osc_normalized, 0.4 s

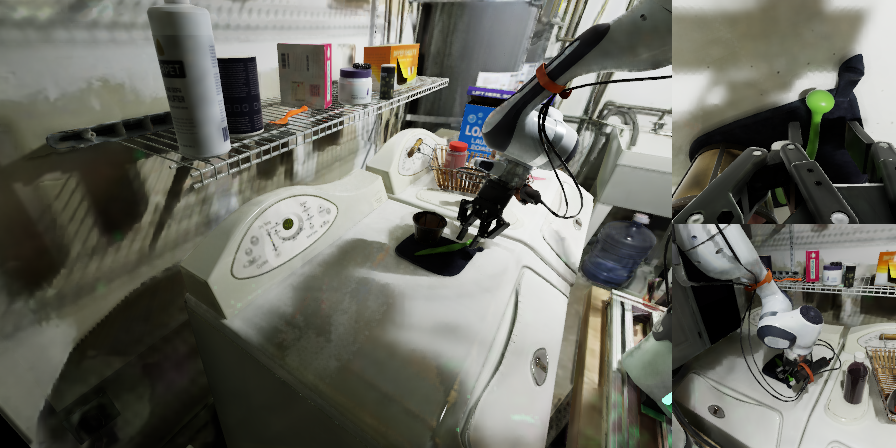R 415 -110 35, 18 36 -92, -90 44 0, 35. Camera 287 661 505, 49 -69 -53, -80 -59 3

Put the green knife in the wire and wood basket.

[-0.003, 0.006, -0.011, 0.000, 0.000, 0.000, 0.17]
